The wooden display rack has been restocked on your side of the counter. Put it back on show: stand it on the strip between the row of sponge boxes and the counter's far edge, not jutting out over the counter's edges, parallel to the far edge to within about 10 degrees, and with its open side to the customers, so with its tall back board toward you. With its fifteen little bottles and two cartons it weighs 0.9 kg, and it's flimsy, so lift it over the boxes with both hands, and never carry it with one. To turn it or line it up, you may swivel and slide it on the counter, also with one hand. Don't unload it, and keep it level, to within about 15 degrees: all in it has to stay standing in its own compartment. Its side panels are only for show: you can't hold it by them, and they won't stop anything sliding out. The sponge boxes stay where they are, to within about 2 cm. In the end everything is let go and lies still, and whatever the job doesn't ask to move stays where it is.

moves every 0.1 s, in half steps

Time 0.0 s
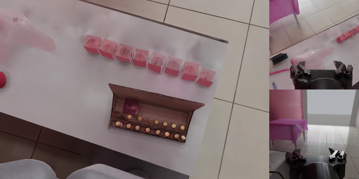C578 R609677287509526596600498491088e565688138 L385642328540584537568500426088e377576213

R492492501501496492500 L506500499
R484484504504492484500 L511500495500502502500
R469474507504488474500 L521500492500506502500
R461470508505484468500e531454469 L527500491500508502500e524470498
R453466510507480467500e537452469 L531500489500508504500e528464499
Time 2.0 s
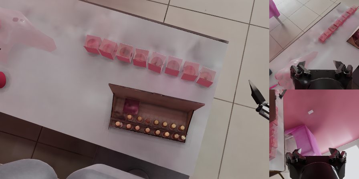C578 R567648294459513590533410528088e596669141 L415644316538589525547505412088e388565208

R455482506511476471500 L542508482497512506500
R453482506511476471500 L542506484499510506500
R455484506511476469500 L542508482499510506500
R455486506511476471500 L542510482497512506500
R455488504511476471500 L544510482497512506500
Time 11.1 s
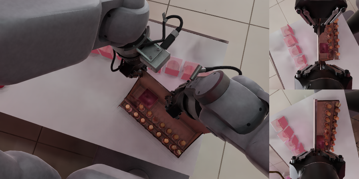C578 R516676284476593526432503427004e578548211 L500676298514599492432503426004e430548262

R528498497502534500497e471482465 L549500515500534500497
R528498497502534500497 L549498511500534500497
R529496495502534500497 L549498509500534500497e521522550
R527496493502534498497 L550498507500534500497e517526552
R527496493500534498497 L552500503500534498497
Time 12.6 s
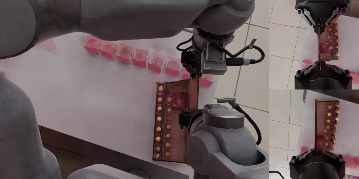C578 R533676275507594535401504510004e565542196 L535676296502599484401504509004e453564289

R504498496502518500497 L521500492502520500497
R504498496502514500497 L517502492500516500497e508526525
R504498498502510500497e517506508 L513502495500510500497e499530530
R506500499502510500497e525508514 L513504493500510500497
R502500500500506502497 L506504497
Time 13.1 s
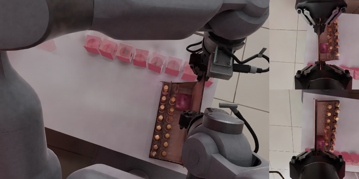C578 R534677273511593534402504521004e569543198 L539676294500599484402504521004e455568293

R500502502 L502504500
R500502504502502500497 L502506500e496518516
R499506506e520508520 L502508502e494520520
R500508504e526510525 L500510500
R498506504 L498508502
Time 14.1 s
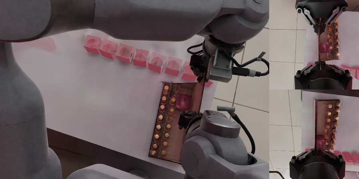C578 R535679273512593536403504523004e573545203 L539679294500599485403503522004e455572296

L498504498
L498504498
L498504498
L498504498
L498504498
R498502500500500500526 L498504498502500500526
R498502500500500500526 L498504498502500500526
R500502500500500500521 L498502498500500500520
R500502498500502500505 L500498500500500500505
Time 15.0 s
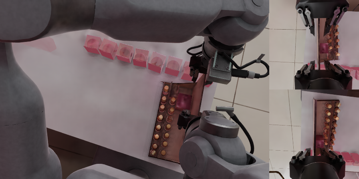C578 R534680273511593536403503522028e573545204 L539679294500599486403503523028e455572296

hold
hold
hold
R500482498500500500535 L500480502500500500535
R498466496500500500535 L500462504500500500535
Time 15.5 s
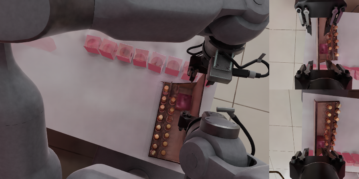C578 R535678272512593535403504523047e574546201 L539677293499599485403502523047e454571295

R496434498502500502540 L501434508500500498540
R499414494502500502531 L497418508500500498532
R522418496500500502521e559532425 L477424514502500496521
R547434496496500502509e572542439 L454440516504500496509e447462467
R560462500494502503500 L435464512e439464464
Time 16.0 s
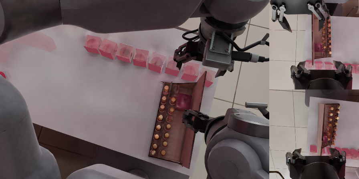C578 R541661269511594532402504522087e586552185 L532661296501599486403504523087e445565290

R564478504494502503500 L427482509504498500500
R552490501492502503500 L435494506
R546494523487502505500 L443498483504500500500
R550498543481502506500e540522560 L443500462508502499500e449466449
R540498540483504506500e538522560 L455500464506502499500e463464446
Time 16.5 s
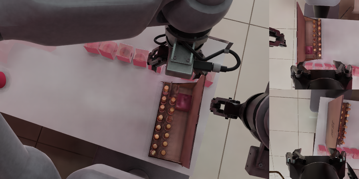C578 R554660273509597522402505521087e596558187 L519659294502599490403504522087e432560283

R525496549485504507500 L462502456506500501500
R521496558483502506500 L468502441
R523498556485502505500e511510573 L472502441504502500500
R514500560488504503500e512518580 L484502440506502501500e491470449
R502500566487502505500 L493502431e500466442
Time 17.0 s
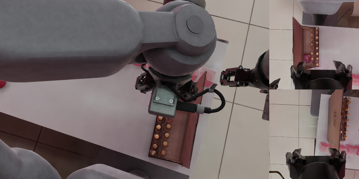C578 R559660286506600506403504522087e599561207 L513659279503600494403504522087e426554272

R500498560489502505500 L492502441506500501500
R492500562490502503500e516540586 L507504444
R478502564487500505500e517552600 L520506436504502498500
R477504556489500505500 L519506448
R464504539493502505500 L532508465504502500500
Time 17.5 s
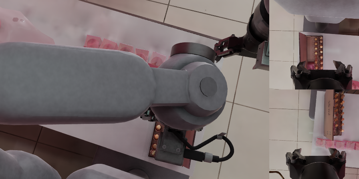C578 R557660299504600497403504522087e601569227 L515660266503600497403504522087e429549264

R454504524 L546508478
R456504518496500502500e457480532 L548506482
R466504515e459480524 L537504488
R477502512 L531504491
R479500508 L527502495e524510526
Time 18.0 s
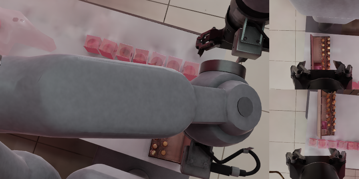C578 R547662304502600494403504522087e592567235 L525661261503600499403503523087e441547263

R481502506 L525502494502500500500e519514532
R483502506 L521502494
R485500505 L515502495
R485500505 L512502497
R488500503498500502500 L512502497e508512525
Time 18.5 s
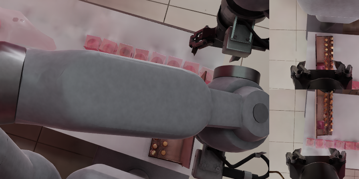C578 R543662304502600493403503522087e590566237 L529662261503600500403503523087e445549267

R490500503 L512502497e507516531
R491500505 L513500495
R492500503 L508500497
R494500501 L504500500
Le499506512
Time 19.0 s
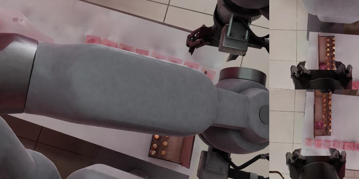C578 R542662305502600493403503522087e589566238 L531662260503600500403503523087e446550270

Le499506512
hold
hold
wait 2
R499524494 L503524508504498498500
R499546486498502500500 L505550515508498497500
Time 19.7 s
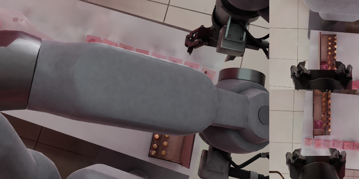C578 R541665305501600493403503523087e590567239 L533664262505600502403505522087e447551272

R499556470494502499463 L498564520514500499463
R501548468494500501463 L500556526518502500463e529510515
R501538472494500501473 L500542522516502500473e522514522
R500528476494502499460 L501532512510502497460
R500524478496500500467 L501526512510502497467
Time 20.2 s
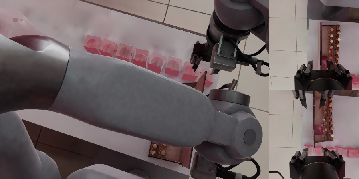C578 R540674299500599489403503523033e592570240 L534675268508599515403504523033e453553274

R500520480498500500477 L499524514510500499478
R502516482496500500494 L499520512510500501494e514516523
R501512486 L499514510508502501500e509522533
R503512488 L500514500502502500500
R503510490 L500510504504500498500
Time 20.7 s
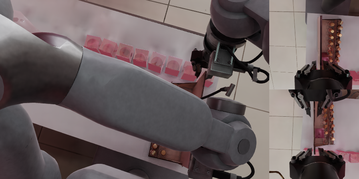C578 R540678296500599487403503523019e592571240 L535678271509597522403504523019e456556278

R503510490 L500510504
R501510490498502500500 L498512504504502500500e505520527
R501510490 L499512506506502501500e507526533
R503506492e510510501 L498510498
R504504496498500500481e510508501 L496504496500500500481
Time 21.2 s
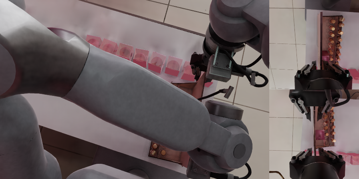C578 R540679294500599486403504524015e593572240 L535680273510596526403504523015e457558281

R502502498500500502481 L496502496500500500481
R502500500500500500489 L498502496500500500489
hold
hold
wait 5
R502490498 L498492496498504502497
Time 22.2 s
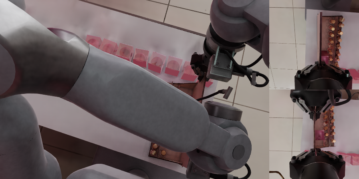C578 R540679294500599486403503524004e594572241 L535680273510596526403504523004e457558281

R502480496500504500497 L498484496
R505482492502514500497 L493484493500514500497
R507488487502524500497 L489490491500524500496e470512521
R506494478500530500497 L481496486500532500496e461518526
R506496475500534500497 L479498484500536500496
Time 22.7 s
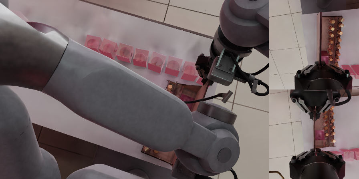C578 R542677291498599486408504539004e595570236 L533678271514596524408504538004e451560284

R505496472500536502497 L477498484500536502497
R503496472502536502497e498472460 L475498486500536502496
R503498472502536500497e492470459 L475500488500538500496
R503498470500536498497 L477500488498538500496
R501498472500536500497 L477500490498536500496
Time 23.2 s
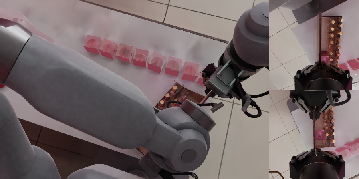C578 R543677283493599487429504570004e596564226 L527677267521596517428503570004e438563288

R500498474502536500497 L478500496500536500496
R498498478502536500497 L480500500500536500496
R498500478500534500497 L480500500500536500496
R498500480500534500497 L482500502500534500496
R498498480502534502497 L484500504500534500496
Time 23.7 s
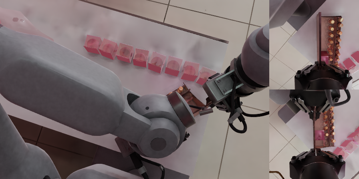C578 R542677277490599490455504589004e597562218 L523678267526596510455503589004e426570292

R500498484502530502497 L487498507500530500496
R499498488500528500497 L491498509498528500496
R501498492500524500497 L493498511498524502496
R500496496502522500497 L495496514500522500496e477520506
R498496496502520500497 L495496514500520500496e480508498
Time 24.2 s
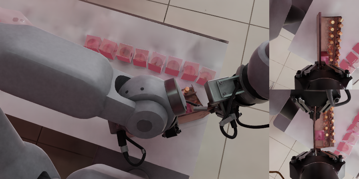C578 R542676274488599493477504597004e599562212 L521677269527596502478504597004e419576293

R498496498502518500497 L495496514500518500496
R498496500502518500497 L495494514500516500496
R493492505504516502497 L490490519504514502496
R496484504504516502497 L494482518502514502496e510432421
R494478501504516500497 L494476516502514500496
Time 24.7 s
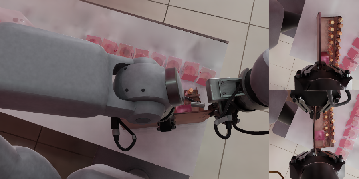C578 R542675272486599494492505600004e599561209 L519676270526596497493505600004e419561279

R494466503504516500497e483480470 L494464518502512500496
R494456503502516502497e477476466 L494456516502512500496e506448414
R495448506504516500497 L496446520504514500496e506452414
R495444510504516500497 L498442524504516500496
R494436516504518500497 L497432530502516500496
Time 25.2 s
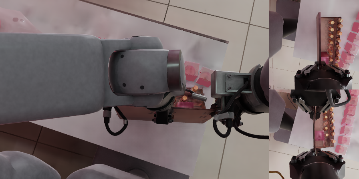C578 R540663270485599496508506600004e594556201 L517664273524597493510505599004e420551262

R494430520504520502497e454466459 L499426536502518500496e498484456
R500450544506520501497e443462485 L506448559504516500496e514486477
R508474561506518499497 L513472576504514498496
R509488555504514500497 L514486566500510498496
R509494557502510502497e461482532 L516490564498506498496e547486496
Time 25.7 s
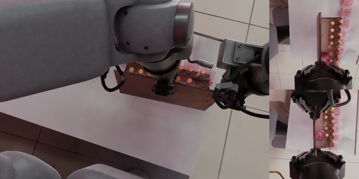C578 R540655280484599499523505597004e586551201 L518656285522597490524504597004e423550261

R512496565502508500497e452478544 L517492572500506498496e563480488
R512492565504506500497 L515490570504504498497
R512494565502506500497 L517490570502504498497
R513498570502506500497e477498552 L519494572500506498497
R512498565502506500497e476498544 L518494568e538506524
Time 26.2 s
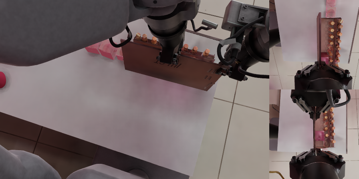C578 R543655295484599500529504596004e578549213 L521656302522597490529504596004e434549265

R514498564 L520494568500502498496e538506524
R514498568502504500497 L517494572500504498496
R512498565 L518496568
R511502555 L517500556
R510506547502502500497 L516502548
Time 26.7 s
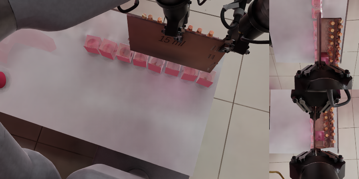C578 R546656308484599501531504595004e575551224 L525657316522597489531504595004e441552272

R508506541 L512502541e505520535
R505504533 L511500533502502500497e497520532
R505502527e512514517 L510498525
R504500522e515512513 L510496521
R500504516 L506498517
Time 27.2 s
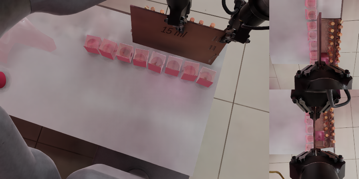C578 R548658314484599501532504595004e576553229 L526659321521597489532504595004e443555278

R501506512 L507502511
R499508510 L505504509e489512515
R499506510 L505502511e486512517
R499506510 L505502509
R499506510 L505500509
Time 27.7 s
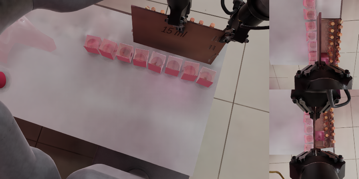C578 R548660315484599501532505595004e577554231 L527661323521597489532504595004e442557281

R499502510 L505498509
R499498508 L503494506
R499496508 L503492506
R497496508 L503492506
R497496508 L503492506
R497498506 L504492504
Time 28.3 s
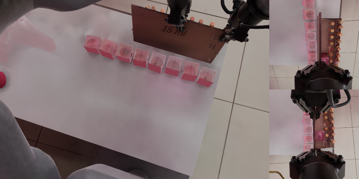C578 R549660316484599501532504595004e577555231 L527662323521597489532504595004e442558281

L504494500
L504496500
L504496498
L502496498
L502496498
L504496498
L504498498
L504498498
R498516498 L502514496
R498532498 L502530496
R497554494 L501550492
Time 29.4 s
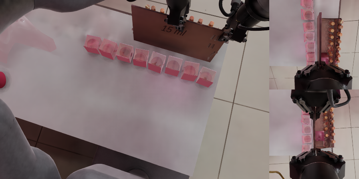C578 R549664317484599503532502595004e578556232 L527665325521597491531502595004e442559283

R497560492 L503556492
R499552492 L503550490
R499542492e519516512 L503540490
R499536494e517516510 L503532492
R497530494 L501528492
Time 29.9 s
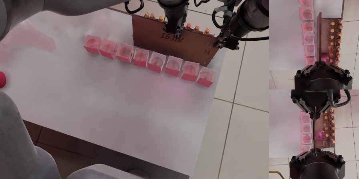C578 R548674317484599502532503595004e581559236 L527675325521597490531503595004e443562287

R499524494 L503520492e492514515
R499520494 L503516492e489514515
R499516494 L503514492498500498497
R499514494 L503514492
R501514494 L503512494498502498497
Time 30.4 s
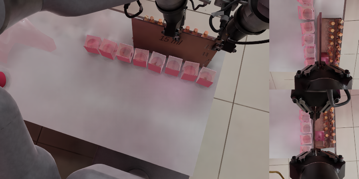C578 R548678317484599502532503595004e581561237 L527679324522597490531503595004e441564289

R500512496498502498497 L505512494496502496497
R500512496 L505512494
R498510496498500498497 L503512494
R499510494 L501510494
R499508494 L501510494
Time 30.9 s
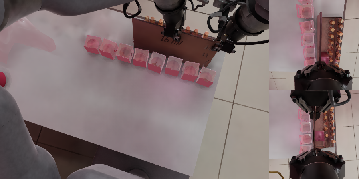C578 R548679317485599502533503594004e581561238 L527680324524596489532503595004e441565290

R499506494 L499508494
R499506494 L499508494
R499506494 L499508494
R499506494 L499508494
R499506494 L499508494
R499506494 L499508494
R498506496498500498526 L499508494498500500526
R498506496498500498526 L499508494498500500526
R499504492498500500521 L494510495500500502521
R503504492498500500505 L494508499500500502506
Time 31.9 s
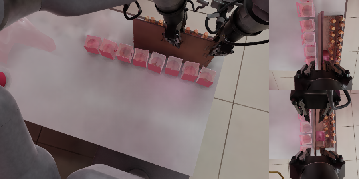C578 R548679317486599502532503595028e581561238 L528680323525596488532503595028e440566290

R502504496 L494504501
R502502498 L496502502
hold
hold
R502470500500500500525 L500470502500500500524
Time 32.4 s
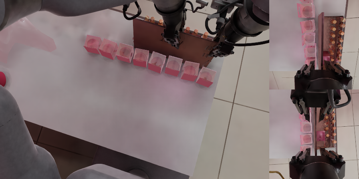C578 R548679316486599501532504595032e580560238 L527680323524596487532504595032e440565290

R500440500500500500525 L500440502500500500524
R501410506502500500538 L503410506502500498537
R499398506502500500525 L504396504502500498525
R493406491504500498529 L497404486504500498529e493456445
R485422470502500498517 L493418467504500498518e488456441
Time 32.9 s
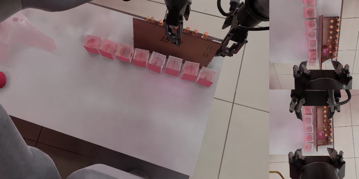C578 R548658314486599501533504594081e577554229 L526659321525596488532503595080e438558281

R479444450500498500510 L483442448502500500511
R479456446 L479458442
R486478462 L488478461
R493494487 L498492484e501490486
L500500496e507496495
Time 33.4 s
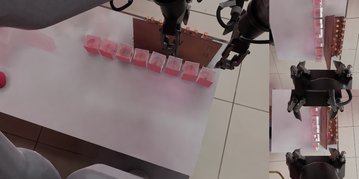C578 R545651305486599501532503595087e576550220 L524652313525596489531503595087e434553273

hold
hold
hold
hold
hold
